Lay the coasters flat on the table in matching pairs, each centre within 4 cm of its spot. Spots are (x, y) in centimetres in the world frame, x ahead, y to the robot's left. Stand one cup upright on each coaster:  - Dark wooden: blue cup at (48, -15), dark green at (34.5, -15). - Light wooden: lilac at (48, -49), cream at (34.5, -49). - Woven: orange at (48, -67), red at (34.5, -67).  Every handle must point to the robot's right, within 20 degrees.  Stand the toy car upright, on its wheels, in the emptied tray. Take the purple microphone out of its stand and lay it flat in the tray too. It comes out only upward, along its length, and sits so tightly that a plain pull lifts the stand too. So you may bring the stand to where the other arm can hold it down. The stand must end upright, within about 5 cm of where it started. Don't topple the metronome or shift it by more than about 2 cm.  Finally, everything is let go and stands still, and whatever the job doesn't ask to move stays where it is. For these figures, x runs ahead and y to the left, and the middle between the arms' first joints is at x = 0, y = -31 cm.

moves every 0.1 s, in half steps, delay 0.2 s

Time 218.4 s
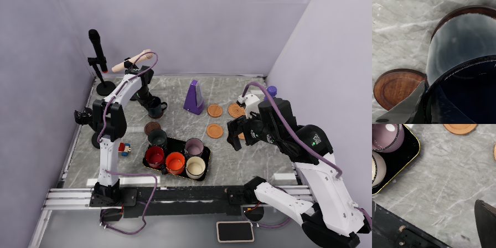C559 R552642324464571560586500552088 L453700391484598515576502565007

L493500504507500504494
L493500504507500504494
L492500503506500505494
L493498504504500504494
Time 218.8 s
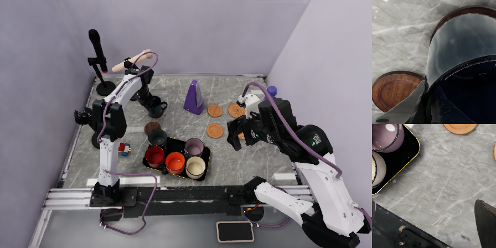C559 R552642324464571560586500552088 L453700391484597516576501565007

L492498503504500504494
L492498503504500504494
L492498503504500504494
L492498503504500504494
L493498502
